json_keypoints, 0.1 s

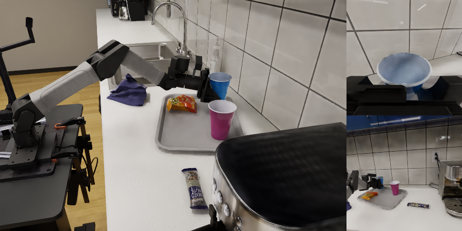R 689 133 58, 93 -33 -16, -33 -94 -2, 66. Camera 269 -740 524, 22 84 -50, 97 -26 0
{"arm": {"points": [577.1, 172.1, 76.8, 703.3, 173.4, 59.1, 674.7, 92.6, 57.1]}}

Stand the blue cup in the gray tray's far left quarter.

{"arm": {"points": [578.5, 171.0, 54.7, 704.5, 172.9, 34.4, 675.6, 90.7, 34.2]}}
